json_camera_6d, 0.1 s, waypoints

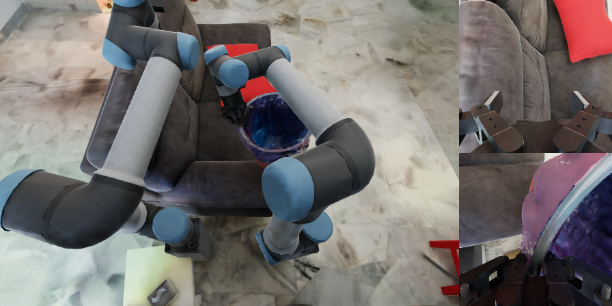R 52 -106 876, 34 73 59, 92 -13 -36, 9. L -244 -361 778, -5 2 100, 100 5 5, 84. Camera 1612, 0 -48 -87
{"right": {"position": [0.052, -0.106, 0.876], "rotation": [0.185, -0.666, 0.722, 0.923, -0.133, -0.360], "gripper": 0.009}, "left": {"position": [-0.244, -0.361, 0.778], "rotation": [0.054, -0.998, 0.018, 0.997, 0.055, 0.048], "gripper": 0.084}}

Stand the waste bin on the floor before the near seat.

{"right": {"position": [0.153, -0.176, 0.902], "rotation": [0.302, -0.643, 0.704, 0.897, -0.058, -0.438], "gripper": 0.000}, "left": {"position": [-0.244, -0.361, 0.778], "rotation": [0.057, -0.998, 0.017, 0.997, 0.057, 0.050], "gripper": 0.084}}
